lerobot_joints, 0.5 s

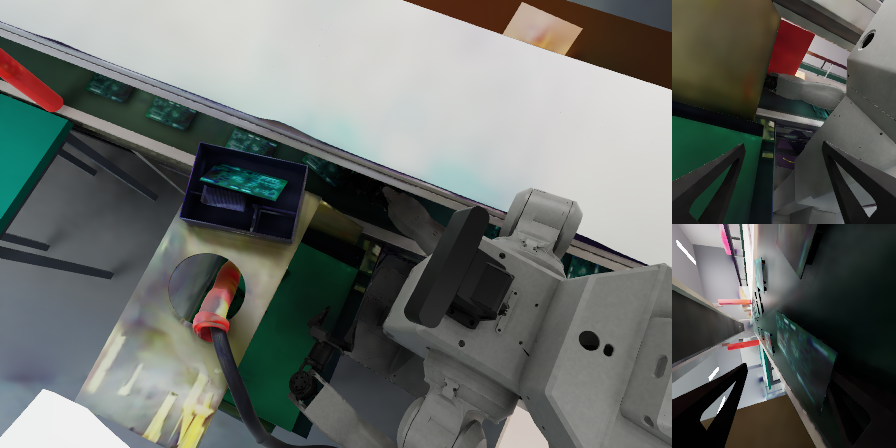R joints 19 8 -17 100 -87 -8 -10, 499 -339 44, 92 -17 -34, -34 6 -94, 89. L joints -35 26 4 -124 15 18 78, 240 117 207, 1 -98 -21, -94 -7 32, 89. Camera 244 141 1275, 13 -23 -96, -86 -51 0
{"right_j1.pos": 19.1, "right_j2.pos": 7.9, "right_j3.pos": -17.3, "right_j4.pos": 100.1, "right_j5.pos": -87.3, "right_j6.pos": -8.2, "right_j7.pos": -9.6, "right_grip.pos": 99, "left_j1.pos": -35.3, "left_j2.pos": 26.0, "left_j3.pos": 4.0, "left_j4.pos": -124.1, "left_j5.pos": 15.0, "left_j6.pos": 18.0, "left_j7.pos": 78.0, "left_grip.pos": 99}

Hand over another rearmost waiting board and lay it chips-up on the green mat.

{"right_j1.pos": 18.7, "right_j2.pos": 7.9, "right_j3.pos": -17.5, "right_j4.pos": 100.0, "right_j5.pos": -87.0, "right_j6.pos": -8.4, "right_j7.pos": -9.6, "right_grip.pos": 96, "left_j1.pos": -35.3, "left_j2.pos": 26.0, "left_j3.pos": 4.0, "left_j4.pos": -124.1, "left_j5.pos": 15.0, "left_j6.pos": 18.0, "left_j7.pos": 78.0, "left_grip.pos": 100}
